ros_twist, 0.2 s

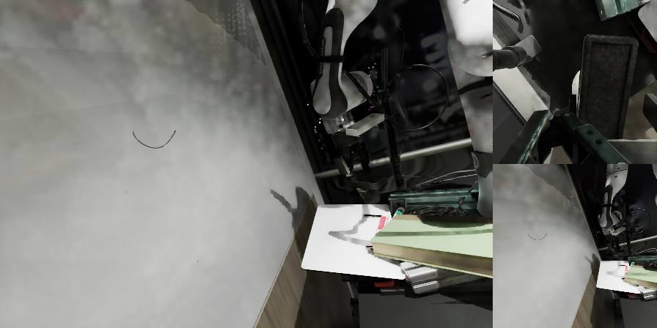R 292 -221 91, -7 6 -100, 57 82 1, 69. Camera 204 602 419, 49 -86 -18, -83 -39 -39

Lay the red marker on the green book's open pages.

twist: {linear: {x: 0.011, y: 0.141, z: 0.039}, angular: {x: 0.00, y: 0.12, z: 1.25}}
gripper: {position: 0.028}
